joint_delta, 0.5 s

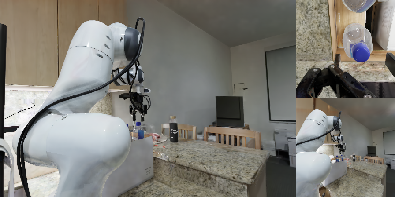R joints 24 19 14 -88 -5 108 39, 540 388 359, 1 0 -100, -2 100 0, 74. Camera -119 -338 465, 72 69 3, 69 -72 -4

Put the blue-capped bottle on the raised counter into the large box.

R503490502581508409492514
